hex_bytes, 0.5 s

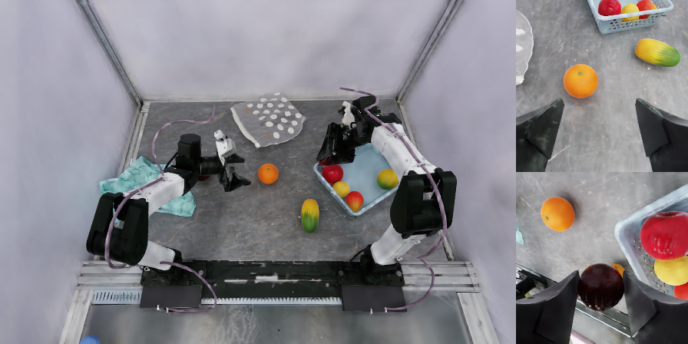R 205 785 504, -47 84 29, 87 50 -5, 49. L -67 792 464, 94 26 22, 25 -8 -96, 88. Camera 950, -2 87 50, 100 3 0

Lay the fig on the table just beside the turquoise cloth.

6EF580969A0772B77783D87A8F19337E58FB80400B
